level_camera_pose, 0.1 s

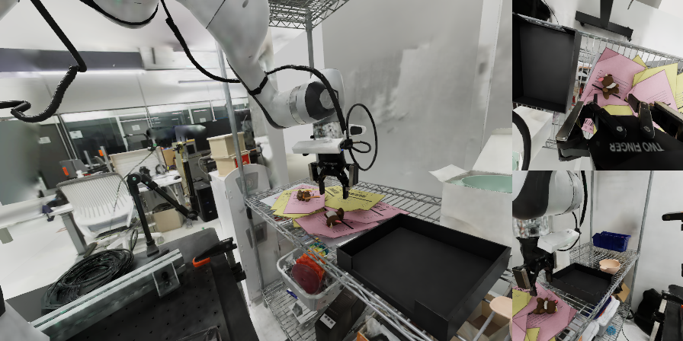R 204 236 517, -1 100 -3, -63 2 77, 71. Camera 342, -4 23 97, 99 16 0
R551559379499600497437502577071

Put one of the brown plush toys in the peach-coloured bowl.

R550561379500600500433501575072
